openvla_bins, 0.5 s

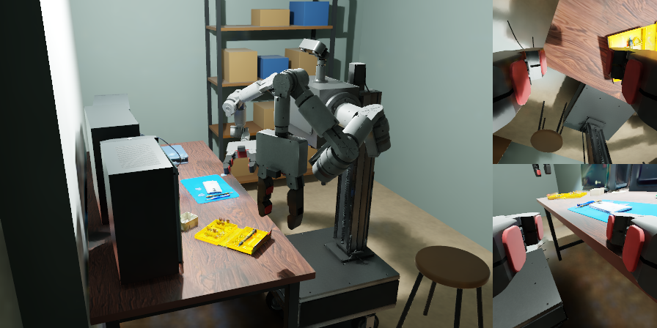R -37 28 2315, -9 49 -87, -99 8 15, 106. L 110 178 1489, 0 93 36, -68 -26 69, 106. Camera 852, 0 -94 -34

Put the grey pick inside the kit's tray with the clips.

129 126 125 126 124 131 255 128 128 128 128 128 128 254
